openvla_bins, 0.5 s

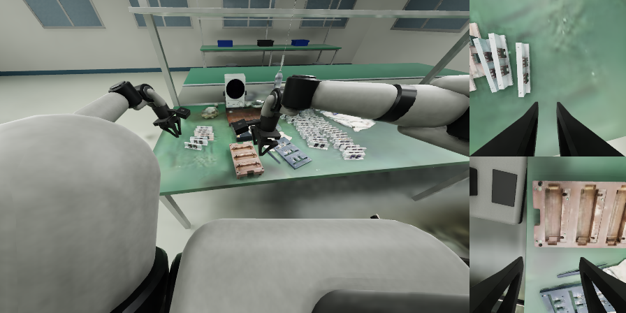R 90 -32 489, -14 70 70, -21 -71 67, 59. L -258 -101 594, 25 71 66, -22 70 -67, 19. Base. Camera 475, 0 -70 -72

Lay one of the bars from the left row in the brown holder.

128 128 128 128 128 128 171 128 128 128 128 128 128 55 147 133 127
